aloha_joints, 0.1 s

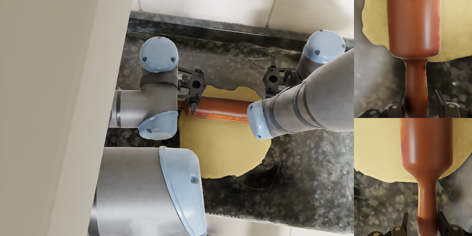R joints -97 -127 -128 -23 93 -67, 393 -416 39, -14 8 -99, 84 -51 -17, 41. L joints -113 -142 -93 -34 90 97, 555 -136 35, 1 -1 -100, -86 51 -1, 41. Camera 118 12 1336, 29 -12 -95, -39 -92 0
[-1.980, -2.474, -1.626, -0.596, 1.568, 1.692, 0.46, -1.696, -2.221, -2.242, -0.405, 1.631, -1.165, 0.46]

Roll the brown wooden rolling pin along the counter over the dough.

[-1.975, -2.446, -1.671, -0.621, 1.571, 1.696, 0.46, -1.673, -2.204, -2.301, -0.371, 1.639, -1.151, 0.46]
